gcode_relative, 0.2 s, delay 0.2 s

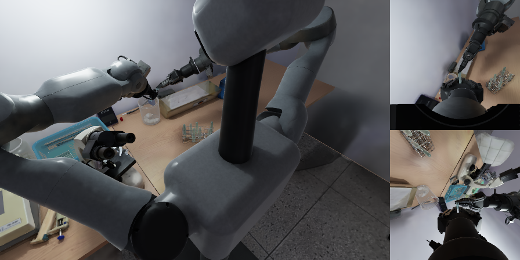R 519 -133 269, 42 81 -42, -49 59 64, 10. L 517 -112 248, 49 -58 -65, -87 -34 -35, 10. Camera -160 258 733, 54 -49 -69, -67 -74 0

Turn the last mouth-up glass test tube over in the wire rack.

T1 G91 G1 X0.0 Y-0.8 Z-2.6 A0.0 B0.0 C0.0 S0.0
T2 G91 G1 X0.4 Y-0.2 Z1.5 A-0.2 B-0.5 C0.0 S28.0
